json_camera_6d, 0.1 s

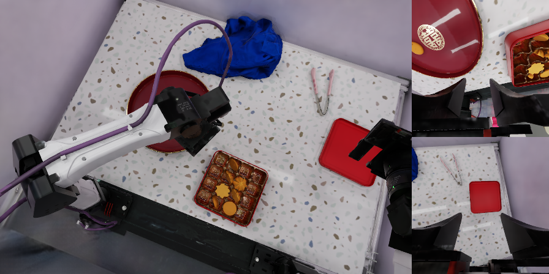R 399 32 499, 49 -48 73, 85 47 -25, 89. L -55 12 644, 6 11 99, 71 69 -12, 54. Camera 757, 0 -21 -98
{"right": {"position": [0.399, 0.032, 0.499], "rotation": [0.222, -0.743, -0.632, 0.845, 0.469, -0.255], "gripper": 0.089}, "left": {"position": [-0.055, 0.012, 0.644], "rotation": [0.698, -0.715, 0.041, 0.713, 0.690, -0.121], "gripper": 0.054}}

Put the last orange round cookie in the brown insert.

{"right": {"position": [0.399, 0.032, 0.499], "rotation": [0.222, -0.742, -0.632, 0.845, 0.470, -0.255], "gripper": 0.089}, "left": {"position": [-0.100, -0.043, 0.660], "rotation": [0.838, -0.545, 0.010, 0.538, 0.825, -0.170], "gripper": 0.059}}
